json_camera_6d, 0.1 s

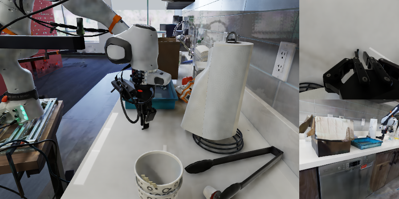R -18 92 700, 0 92 40, -45 -36 82, 20. Camera 380, 0 -92 -39
{"arm": {"position": [-0.018, 0.092, 0.700], "rotation": [-0.893, 0.174, -0.414, -0.449, -0.355, 0.820], "gripper": 0.020}}

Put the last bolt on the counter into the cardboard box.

{"arm": {"position": [-0.012, 0.103, 0.701], "rotation": [-0.894, 0.178, -0.412, -0.449, -0.353, 0.821], "gripper": 0.020}}
